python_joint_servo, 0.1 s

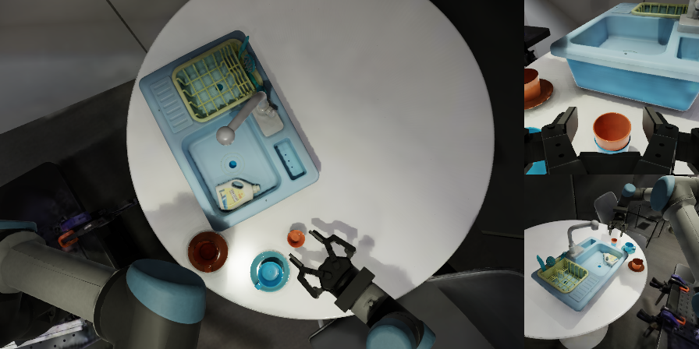R joints -223 -27 44 -43 -63 -166, 606 -228 98, -27 88 -39, 96 28 -2, 58. Camera 583 -101 995, 3 6 -100, 84 -54 -1
arm.servo_j([-3.894, -0.474, 0.773, -0.747, -1.091, -2.899])
arm.gripper.move(0.058)

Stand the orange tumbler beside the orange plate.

arm.servo_j([-3.878, -0.702, 1.068, -1.139, -1.129, -2.680])
